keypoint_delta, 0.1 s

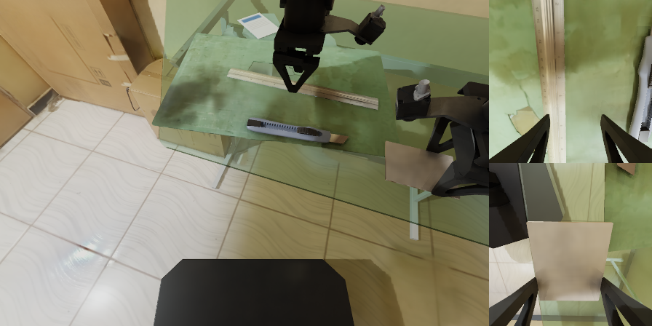R 255 249 135, 0 100 -1, 30 0 95, 65. L 93 263 330, 9 100 -2, -30 0 -95, 53. Base. Camera 312, 0 87 50, 100 0 0

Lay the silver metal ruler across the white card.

R500500500503500510497500490 L503501506494501497496501506 B500500500
